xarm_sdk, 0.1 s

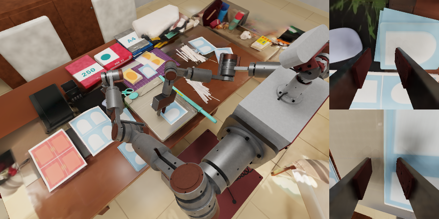R 467 116 62, -2 27 -96, 0 -96 -27, 34. L 674 310 61, 0 -1 -100, -100 -7 0, 32. Camera 5 505 1043, 40 -36 -84, -67 -74 1
right.set_servo_cartesian([467.0, 115.6, 61.9, -164.5, 0.8, 0.4])
right.set_gripper_position(339)
left.set_servo_cartesian([673.6, 309.7, 61.2, -179.9, -0.4, -86.0])
left.set_gripper_position(327)

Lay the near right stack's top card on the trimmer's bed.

right.set_servo_cartesian([467.8, 116.1, 76.0, -164.8, 0.6, 0.3])
right.set_gripper_position(326)
left.set_servo_cartesian([673.7, 309.6, 61.1, -179.8, -0.4, -86.0])
left.set_gripper_position(333)
